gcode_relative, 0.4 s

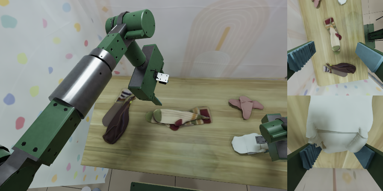R 396 -382 48, 1 -19 -98, 100 7 -1, 59. L 496 49 281, -6 -34 -94, -98 18 0, 86. Camera 221 16 817, 42 15 -89, 11 -99 -12

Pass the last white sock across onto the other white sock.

T1 G91 G1 X1.8 Y-20.0 Z-8.6 A-3.6 B-0.5 C0.0 S58.8
T2 G91 G1 X0.0 Y0.0 Z0.0 A0.0 B0.0 C0.0 S86.0
